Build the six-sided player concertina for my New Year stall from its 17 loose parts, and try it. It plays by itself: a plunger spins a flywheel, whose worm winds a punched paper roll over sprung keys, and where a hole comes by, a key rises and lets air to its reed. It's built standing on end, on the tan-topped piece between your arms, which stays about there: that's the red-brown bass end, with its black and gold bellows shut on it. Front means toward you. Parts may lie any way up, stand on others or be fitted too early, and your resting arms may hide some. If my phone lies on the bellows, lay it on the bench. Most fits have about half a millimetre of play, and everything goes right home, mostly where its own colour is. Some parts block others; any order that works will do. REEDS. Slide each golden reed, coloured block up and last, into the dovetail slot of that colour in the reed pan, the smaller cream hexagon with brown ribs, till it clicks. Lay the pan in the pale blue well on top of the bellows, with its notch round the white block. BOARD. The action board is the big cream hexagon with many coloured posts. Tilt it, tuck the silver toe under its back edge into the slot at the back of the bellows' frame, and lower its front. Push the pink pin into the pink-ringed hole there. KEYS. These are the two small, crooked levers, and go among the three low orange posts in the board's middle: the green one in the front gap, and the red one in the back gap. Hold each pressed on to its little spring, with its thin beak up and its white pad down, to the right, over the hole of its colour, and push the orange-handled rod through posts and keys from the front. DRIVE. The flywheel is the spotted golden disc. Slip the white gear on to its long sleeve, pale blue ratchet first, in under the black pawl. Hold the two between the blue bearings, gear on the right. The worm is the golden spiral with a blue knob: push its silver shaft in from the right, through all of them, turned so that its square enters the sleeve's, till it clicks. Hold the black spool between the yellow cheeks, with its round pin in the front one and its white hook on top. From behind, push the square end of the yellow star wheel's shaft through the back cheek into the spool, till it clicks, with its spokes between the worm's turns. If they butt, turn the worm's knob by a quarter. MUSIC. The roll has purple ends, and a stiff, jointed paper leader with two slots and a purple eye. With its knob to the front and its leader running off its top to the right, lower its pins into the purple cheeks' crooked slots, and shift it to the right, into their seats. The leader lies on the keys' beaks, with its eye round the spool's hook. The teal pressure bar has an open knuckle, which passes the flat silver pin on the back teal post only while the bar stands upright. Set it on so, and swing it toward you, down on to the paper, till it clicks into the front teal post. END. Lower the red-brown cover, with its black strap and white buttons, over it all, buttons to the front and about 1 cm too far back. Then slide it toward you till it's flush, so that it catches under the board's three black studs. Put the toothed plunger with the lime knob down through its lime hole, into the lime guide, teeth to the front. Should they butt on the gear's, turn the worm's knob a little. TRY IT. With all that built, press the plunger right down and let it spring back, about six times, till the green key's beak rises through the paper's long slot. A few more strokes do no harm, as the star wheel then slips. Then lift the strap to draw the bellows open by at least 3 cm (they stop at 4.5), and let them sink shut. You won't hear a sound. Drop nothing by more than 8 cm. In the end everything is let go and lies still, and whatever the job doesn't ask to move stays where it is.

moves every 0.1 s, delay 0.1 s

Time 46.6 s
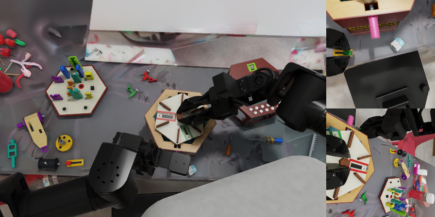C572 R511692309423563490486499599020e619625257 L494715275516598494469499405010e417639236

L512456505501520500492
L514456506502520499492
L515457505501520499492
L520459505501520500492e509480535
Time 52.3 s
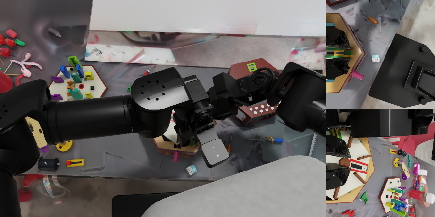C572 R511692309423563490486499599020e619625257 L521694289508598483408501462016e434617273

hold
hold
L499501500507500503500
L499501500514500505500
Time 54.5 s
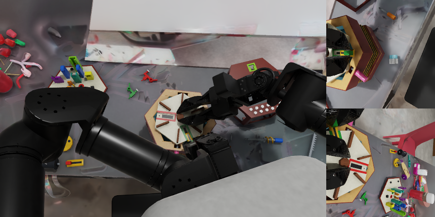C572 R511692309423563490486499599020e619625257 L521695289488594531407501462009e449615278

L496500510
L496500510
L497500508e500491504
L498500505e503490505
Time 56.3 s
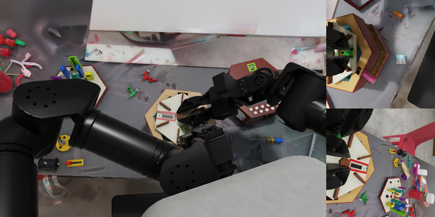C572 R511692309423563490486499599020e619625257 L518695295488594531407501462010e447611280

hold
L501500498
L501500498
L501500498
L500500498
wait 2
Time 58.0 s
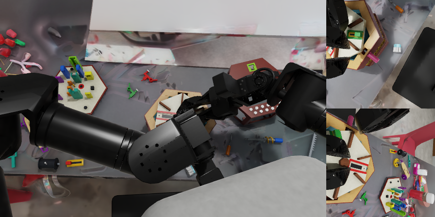C572 R511692309423563490486499599020e619625257 L506687290492599513414500450015e431606277

L473499499492492495500
L468500495490490495500
L472499499492491496500
L473499499493491496500
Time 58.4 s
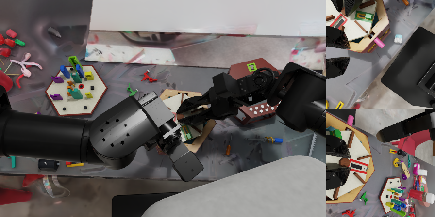C572 R511692309423563490486499599020e619625257 L494687288498600500420498439015e415605268

L469500497492489495500
L472500498493491496500
L472500498494491495504
L467501498493488495500
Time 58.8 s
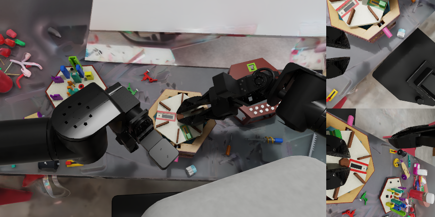C572 R511692309423563490486499599020e619625257 L483687286505599490428497430015e404603259

L468502500494489496500
L470503500495489496500
L467504498494487496500
L469504499495489497500
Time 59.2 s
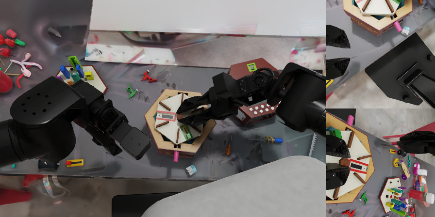C572 R511692309423563490486499599020e619625257 L472687284515597483440495420018e395600248

L470506500496489496500
L467509498496487496500
L467510498496487497500
L470512498497487497506e490497476
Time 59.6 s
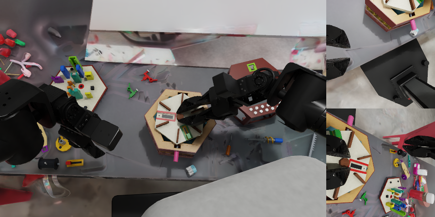C572 R511692309423563490486499599020e619625257 L459690283523595480453493412018e389597237

L468515498497486497506
L469515497497487498505
L469516498499488499505
L469518498500487498500
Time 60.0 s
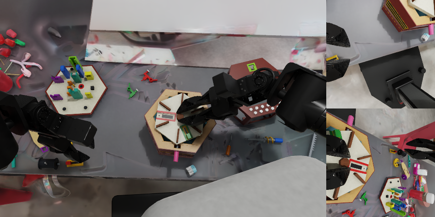C572 R511692309423563490486499599020e619625257 L448695282531594482469492405024e386595228

L469519495499487499500
L468520495500487500500
L469520496501487500500
L469520494501487500500
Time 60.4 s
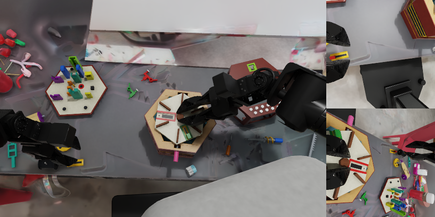C572 R511692309423563490486499599020e619625257 L436702281535593490487494401026e385593223

L481513495501492500500
L484511495501494500500
L486510498502494500500
L483511496501494501500
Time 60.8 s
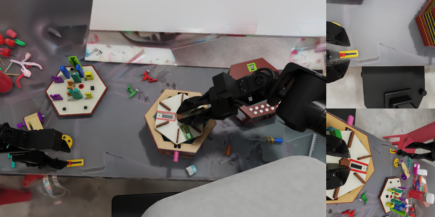C572 R511692309423563490486499599020e619625257 L429707280536593497498497400026e384591219

L487509497501496501500
L490508497501496500500
L492506498500497500500
L492505497500497500500
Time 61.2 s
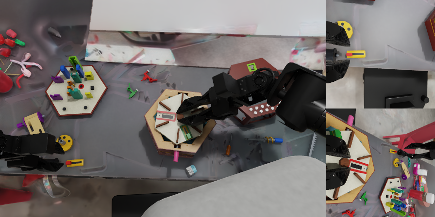C572 R511692309423563490486499599020e619625257 L424711279535594500504499400026e384590218

L494504499
L494504497500498500500
L495504499
L495504498500498500500
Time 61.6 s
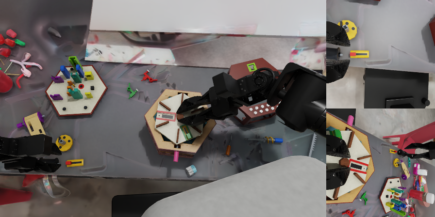C572 R511692309423563490486499599020e619625257 L422712279535594502507500400026e384590217

L496503499
L498502498
hold
hold
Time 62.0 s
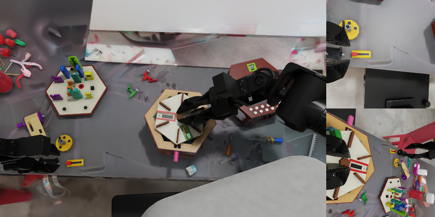C572 R511692309423563490486499599020e619625257 L421713279535594503508500400026e384591217

hold
L502512499
L503520499
L506522497500500500500
L504518498
L503515498
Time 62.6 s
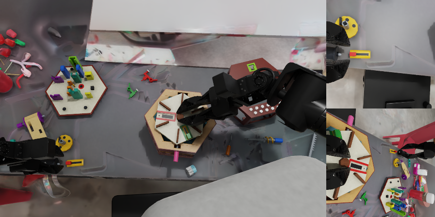C572 R511692309423563490486499599019e619625257 L422719279535594503509500400026e385594220

L501511499
L502509499
L502507500
L502507500
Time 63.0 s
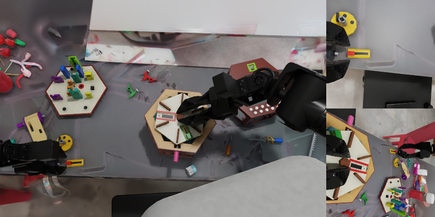C572 R511692309423563490486499599019e619625257 L423723278535594503509500400026e385596221

L502506500
L502506499
L502506500
L501506500
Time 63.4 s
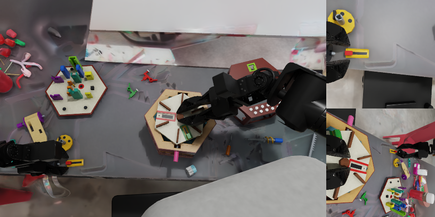C572 R511692309423563490486499599019e619625257 L423725278535594503509500400026e386598222

L501503500500501501474
L501501500500501501474
L501500500500500500482
L501500500500500500492
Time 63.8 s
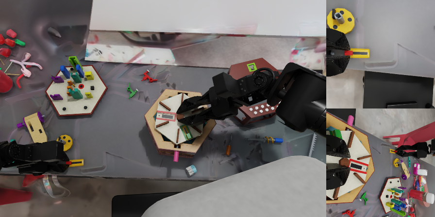C572 R511692309423563490486499599019e619625257 L423726278534594503509500400009e386598223

L501500500500500500492
L501500500500500500492
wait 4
L503487502
L505475504
L518467518501501498492
L531467529502502497492
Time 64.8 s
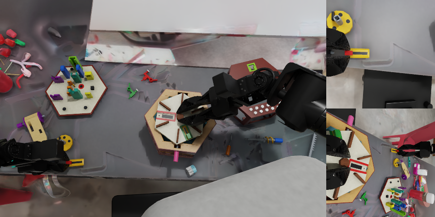C572 R511692309423563490486499599019e619625257 L425721279534594502509499400010e385596222

L540466534502503497492
L541467532501503497492
L542467532501503498492
L542468531501503498492
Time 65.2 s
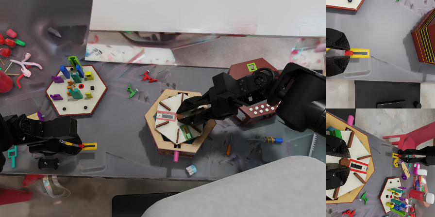C572 R511692309423563490486499599019e619625257 L439709291536593501506499400010e386596227

L540472526502504498492
L534478522501504499492
L531481518500503499492e510512517
L519488513e506510508
